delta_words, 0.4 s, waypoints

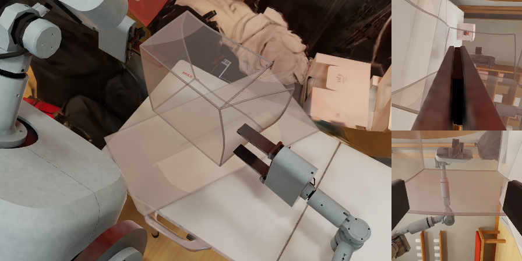R 110 836 454, -73 0 68, -1 100 -1, 88. L -96 848 701, 85 23 -48, 21 -97 -8, 0. Camera 1024, 0 87 50, 100 0 0

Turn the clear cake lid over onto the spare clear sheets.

R right 14 up 7 away 7 tipnear 12 cw 1 tipleft 11 close 1 L right 7 down 4 near 4 tipnear 15 ccw 5 tipleft 8
